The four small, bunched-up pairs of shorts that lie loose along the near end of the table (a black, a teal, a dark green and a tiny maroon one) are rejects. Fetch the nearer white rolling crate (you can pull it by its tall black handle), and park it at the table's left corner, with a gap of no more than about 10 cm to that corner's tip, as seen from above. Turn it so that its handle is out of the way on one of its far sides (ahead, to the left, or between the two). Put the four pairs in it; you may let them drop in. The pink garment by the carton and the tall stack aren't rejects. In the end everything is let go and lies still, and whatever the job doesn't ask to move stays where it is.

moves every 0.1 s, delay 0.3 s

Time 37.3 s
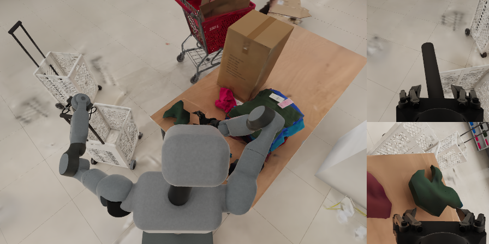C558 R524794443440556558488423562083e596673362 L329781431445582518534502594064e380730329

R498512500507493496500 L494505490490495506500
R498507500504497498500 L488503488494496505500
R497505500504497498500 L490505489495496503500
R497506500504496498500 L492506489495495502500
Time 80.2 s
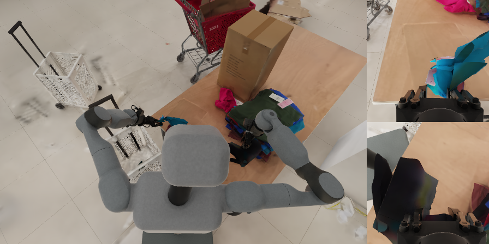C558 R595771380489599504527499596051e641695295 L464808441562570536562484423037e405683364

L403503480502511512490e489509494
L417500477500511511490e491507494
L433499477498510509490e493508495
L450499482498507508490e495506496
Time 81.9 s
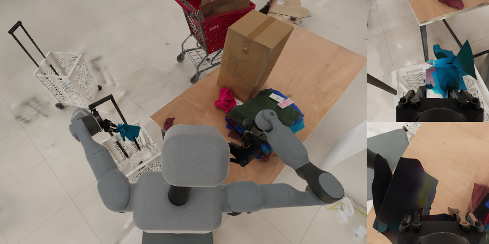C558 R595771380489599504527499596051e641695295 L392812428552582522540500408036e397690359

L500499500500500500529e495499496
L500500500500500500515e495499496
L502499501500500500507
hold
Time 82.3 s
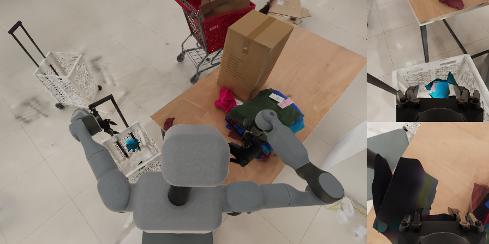C558 R595771380489599504527499596051e641695295 L392812428552582522540500408074e396690359

hold
hold
hold
hold
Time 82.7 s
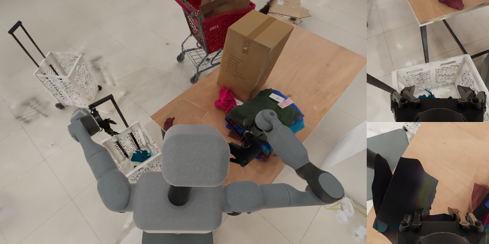C558 R595771380489599504527499596051e641695295 L392811428552583522539500408088e396690358

hold
L493492500e496495497
L477471497501500501500e488482489
L456445492501500503500e477466478
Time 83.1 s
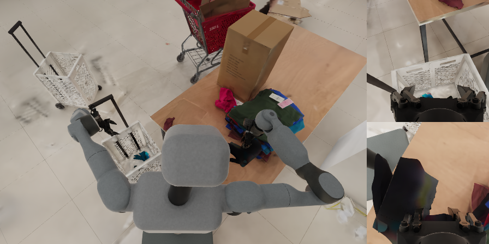C558 R595771380489599504527499596051e641695295 L392812428552583522539500408088e395689358

L443427481e470456465
L441422471501499501500e467455455
L444427460e467460447
L456437455501498498500e469469444
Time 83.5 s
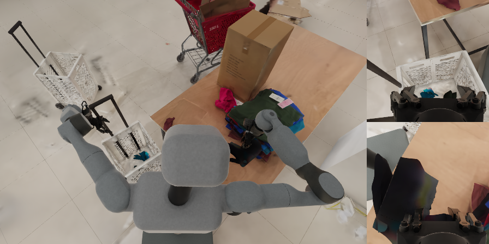C558 R595771380489599504527499596051e641695295 L380796424550584521538500408088e389681351

L469452457501499497500e474480448
L480468464500500497500e481490459
L491481479e490496476
L497493492e496498491
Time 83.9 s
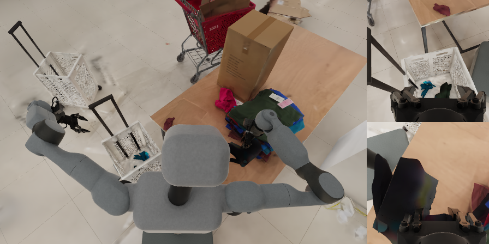C558 R595771380489599504527499596051e641695295 L360770409549584522540501408088e377667333

L500499498
L500501498
hold
hold
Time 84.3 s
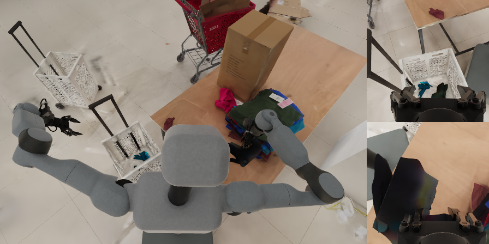C558 R595771380489599504527499596051e641695295 L355762400551583523540500408088e372664321

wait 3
R497501504500499501490e500500503
R488502514502497502490e499501511
R474504528504495504490e497503523
R458506539506492506490e495505535
R443507549507490509490e491507546
R425506555508489512490e486510554
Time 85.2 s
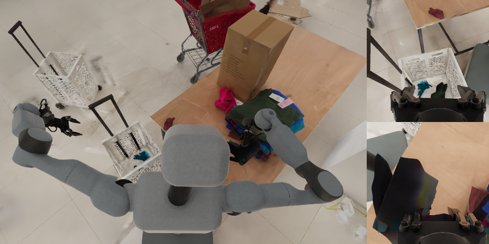C558 R592771384487599506525498597051e641695298 L355762399551583522540500408088e372664321

R409505559509489514490e480513561
R393503557510489516490e472516565
R378500554510490519490e465519566
R367496548508492522490e456522566
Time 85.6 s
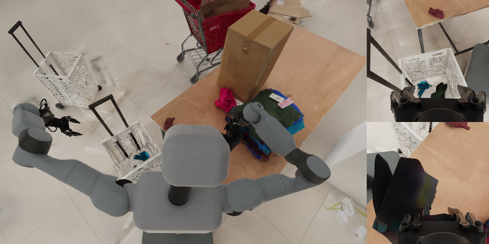C558 R567773404471595515514489598051e636699316 L355762399551583522540500408088e372664321

R359491541506494523490e448525564
R357485531505496524490e441526559
R356480522504498525490e436527552
R362478514501501524490e433527544
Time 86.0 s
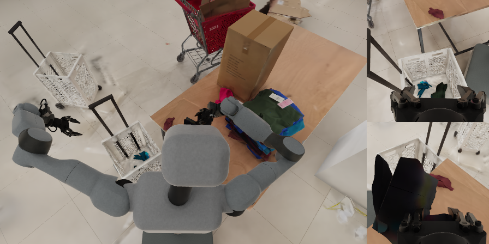C558 R519770427444579524509477597051e622706340 L355762399551583522540500408088e372664321

R370476507498503524490e430526537
R381475501496504522490e431524528
R396478497495505519490e435522520
R409480493494505517490e440519514
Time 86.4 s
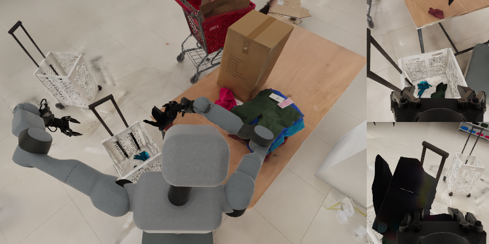C558 R465761438421554529520478595051e598716359 L355762399551583522540500408088e372664321

R424484491494505515490e447515508
R440487492494505512490e457512505
R457493491495504507490e467508502
R474496493497502504490e480505501
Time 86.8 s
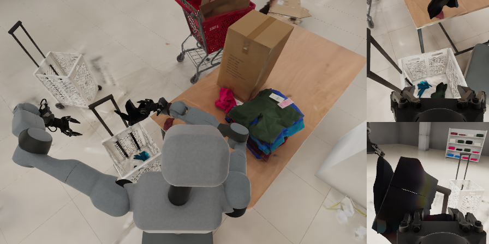C558 R427752439412533534533491594051e574724367 L355762399551583522540500408088e372664321

R488497496e491502500
R496499500
hold
R498499500
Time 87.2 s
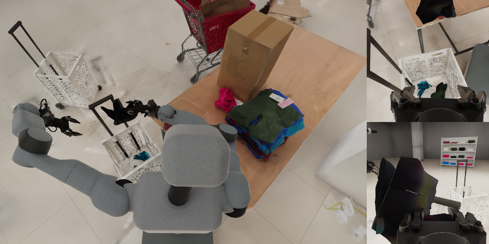C558 R412749436411527536538500593051e563727368 L355762399551583522540500408088e372664321

hold
hold
hold
hold
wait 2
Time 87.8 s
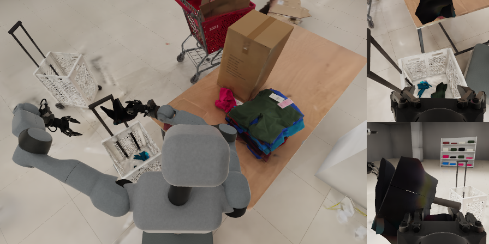C558 R412749436411527536538500593051e562727368 L355762399551583522540500408088e372664321

R500499500500500500540
R500499500500500500540
R500499500500500500534
R500499500500500500515
hold
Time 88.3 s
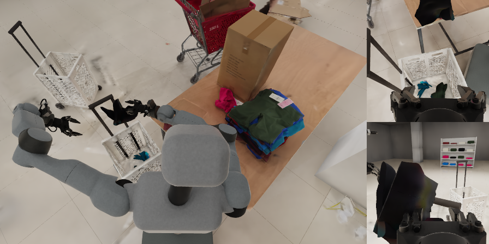C558 R412749436411527537538501592055e562727368 L355762399551583522540500408088e372664321

hold
hold
hold
hold
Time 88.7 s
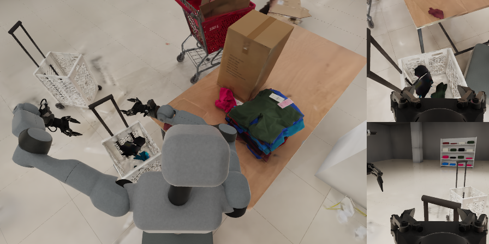C558 R412748436411526537538501592089e562727368 L355762399551583522540500408088e372664321

hold
hold
R512500496 L511501504500499500500
R523500493 L521502508499497500500
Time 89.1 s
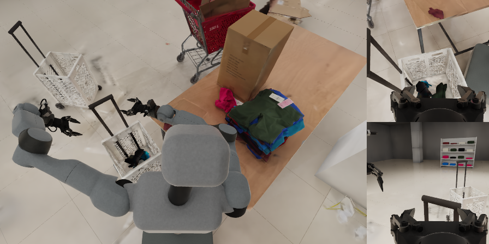C558 R412748436411526537538501592089e563727368 L355762399551583522540500408088e372664321

R534501494499502499500 L531503510498497500500
R539502494499502498500 L534504510498496500500e496497489
R534500493 L531503508498497500500e492503485
R535501495499502499500 L534500512500497498500
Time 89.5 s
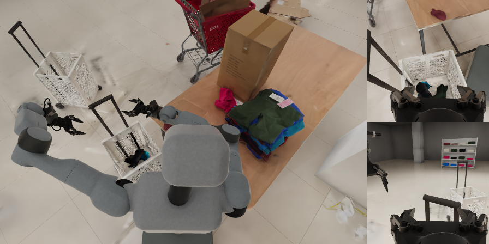C558 R415747434410526536537500593089e567727367 L359762401551583523542500409088e373662321

R537502492 L535501513499497499500
R533501493500501499500 L532502510498497500500
R535502494499502498500 L531502510498497500500e498502496
R536500492 L534502511499496500500e496505496
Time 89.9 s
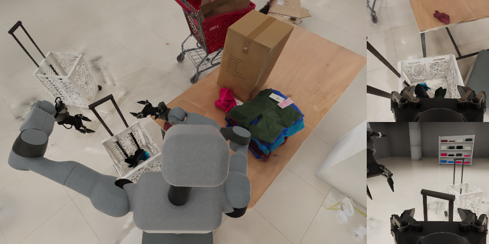C558 R430747430412528538539501592089e581727364 L372764405548584523548497412088e372660318

R534500494 L532501511500497499500
R535502494500502498500 L532501510499498499500
R537501492 L533503512498496500500
R533500492499501499500 L531504509498497500500
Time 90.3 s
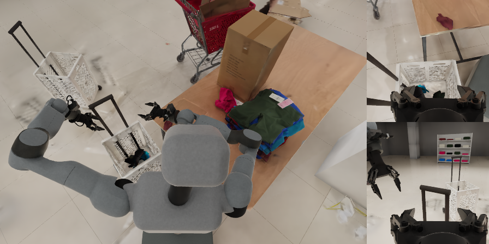C558 R443747427413530539541501591089e593726359 L385765409546585524553495415088e373659318

R534502493 L532503509498497500500
R536501492499502499500 L533504510498496500500
R534501494 L531503509498497500500
R534500493500502498500 L530504509498497500500
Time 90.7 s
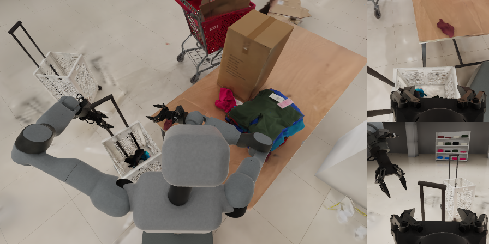C558 R454746424414531540542501591089e602724354 L395766413545586524557493418088e375657321

R537501492 L533504511498496500500
R534501492499501499500 L531503509498497500500
R535501494499502499500 L530504508498497500500
R537500492499502498500 L532505510498496500500
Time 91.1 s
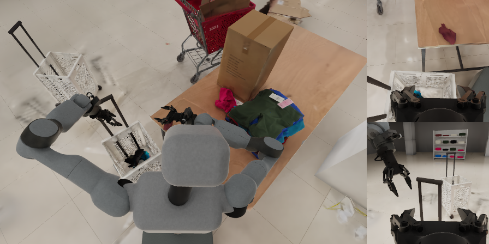C558 R468746420415533541543500590089e614721345 L409768418543587524562491422088e379655327

R534501493 L531504509498497500500
R534501493 L530504509498497501500
R537500492499502499500 L532506511498496501500
R535501494499503498500 L531506509498497500500
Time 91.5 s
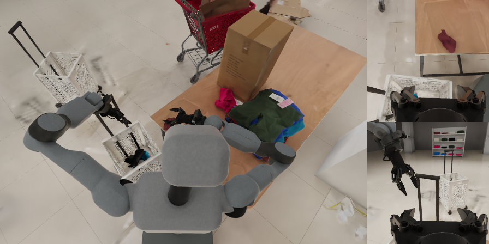C558 R481745417416535542545501589089e623717336 L421769422541588524567489426088e383654333

R534500493 L529508509498497500500
R536501491 L531509511498496500500
R535501493500502498500 L529507510498496500500e525494521
R535502493499503498500 L525508510499497500500e527493520
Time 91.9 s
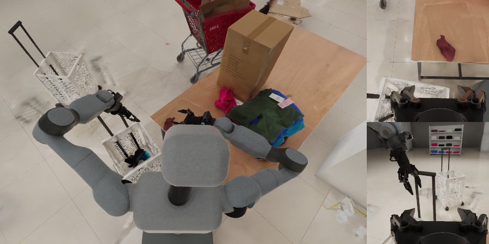C558 R493745413417536543546501589089e630712326 L433771426539589524571488431088e389654340

R536500491 L521511510499497502500
R535501493499502498500 L518511508498497501500
R536501494500502498500 L522509509499498500500
R536499491500501499500 L522511511499497500500e524502517
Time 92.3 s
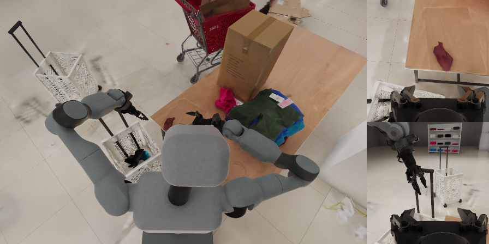C558 R504745410418538543547501588089e635708316 L444774430538589524574486434088e397652347

R535501493499502498500 L521510508e526500517
R535501493499502498500 L517512510499498501500
R536500491500502499500 L517515511499496501500
R535500494500503498500 L519514509
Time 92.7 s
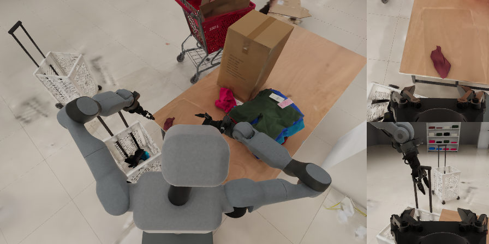C558 R519744406419539544548501588089e640702303 L454779434537590523577484438088e405654354

R521503496 L522515510499497500500e524508516
R507502498 L525519512498496500500e529511518
L515514508
L511513508499498501500
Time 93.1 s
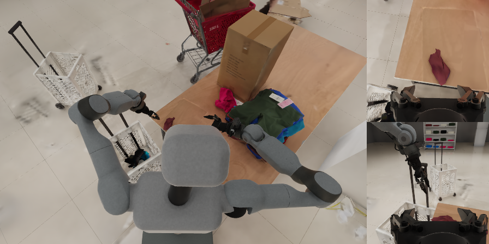C558 R531744404421541546550500586089e641697294 L462784437535591523579484441088e413657360

R502501500 L516513510499497500500
R502501500 L520514508499498500500
L510507506
L508505505500498500500
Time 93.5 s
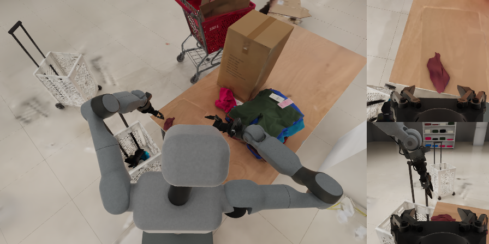C558 R532744403421541546551500586089e642696293 L469790441534591523581484444088e421661365

L509506506
L510508504
L508506504500499500500
L506504504
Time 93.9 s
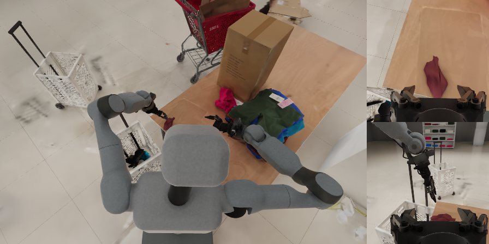C558 R532744403421541546551500586089e642696293 L473794443533592523583484446088e424664368

L506503503499499499500
L505503503
L505503502
L506503502500499500500
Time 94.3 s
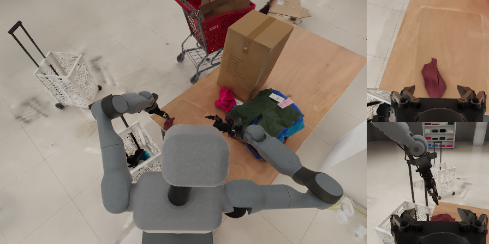C558 R532744403421541546551500586089e642696293 L476796444532592523583484447088e427667369

L505503502
L504501501
L502500501
hold
